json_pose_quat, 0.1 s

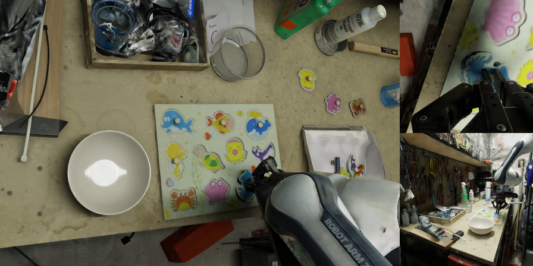R 438 -293 31, 15 4 -99, 91 39 15, 11. Camera 444 203 715, 13 -48 -87, -6 -88 48
{"arm": {"position": [0.438, -0.293, 0.031], "rotation": [0.050, 0.551, 0.831, 0.057], "gripper": 0.011}}

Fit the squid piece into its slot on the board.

{"arm": {"position": [0.437, -0.293, 0.029], "rotation": [0.050, 0.550, 0.832, 0.055], "gripper": 0.000}}
